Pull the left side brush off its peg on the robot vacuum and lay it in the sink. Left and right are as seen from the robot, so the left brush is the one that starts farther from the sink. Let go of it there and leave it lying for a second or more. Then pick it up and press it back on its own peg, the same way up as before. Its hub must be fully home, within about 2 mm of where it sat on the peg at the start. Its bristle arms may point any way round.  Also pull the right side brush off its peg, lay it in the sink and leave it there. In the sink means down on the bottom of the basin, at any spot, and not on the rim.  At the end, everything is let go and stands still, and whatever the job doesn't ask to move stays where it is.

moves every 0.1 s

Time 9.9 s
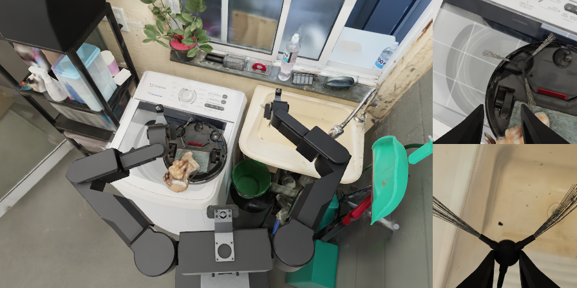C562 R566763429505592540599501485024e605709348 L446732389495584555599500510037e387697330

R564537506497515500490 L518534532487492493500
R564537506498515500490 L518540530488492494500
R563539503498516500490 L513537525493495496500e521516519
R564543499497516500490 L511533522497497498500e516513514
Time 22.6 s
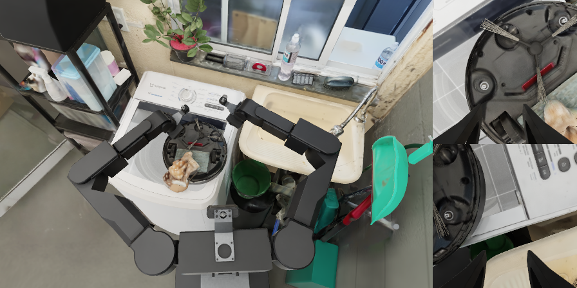C562 R513747411473592530555489583040e592698354 L457744399528590533566506425040e386700329

R447495483500480500500 L460468501503499497500
R448494484500480499500e467489513 L463472502502498497500
R450496488500481499500e464489512 L474478503502498497500
R452499490500482499500 L482482502502498498500
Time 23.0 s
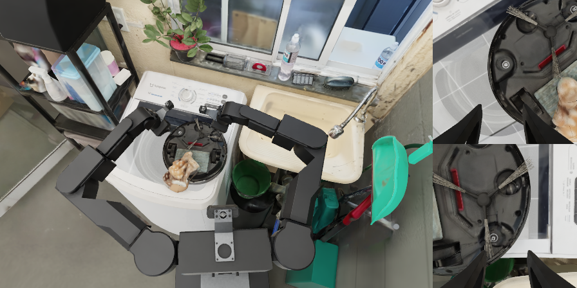C562 R495745403467592522527487595040e581695358 L444737399530589534567506426040e381698321

R457509494499490500500 L491487501e497490492
R460517497499497500500 L497489500e499489495
R469517497 L498493500
R476518496 L499497499
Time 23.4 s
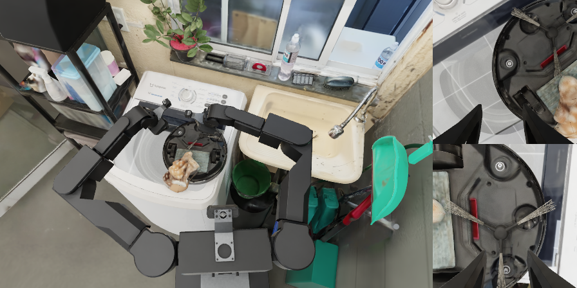C562 R482747402466592521521486597040e570695361 L443734399530588536568507427040e380696320

R488514498 L499496499
R495510499 L499496499
R497507498 L499496500
R497507498 L500497500
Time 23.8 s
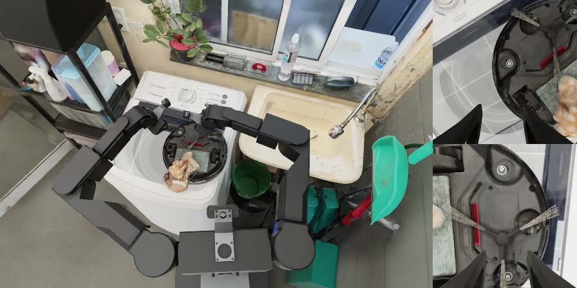C562 R480748402466592521521486597040e568696361 L443734399530588536568506427040e380696320

R497508498
R497507498
R497506498
R497503499
